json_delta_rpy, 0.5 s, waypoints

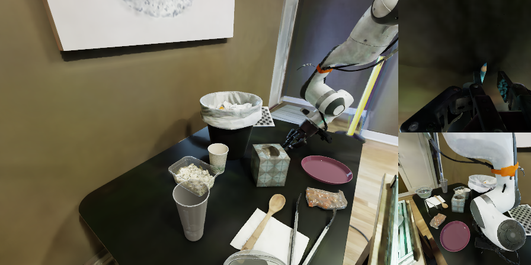R 482 -299 19, 46 41 -79, -65 76 1, 26. Camera 209 603 553, 63 -63 -46, -72 -69 -3

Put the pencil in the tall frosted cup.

{"arm": {"position": {"x": -0.5, "y": -5.5, "z": 13.5}, "rotation": {"roll": -0.6, "pitch": -0.1, "yaw": 0.0}, "grip": 0.00}}
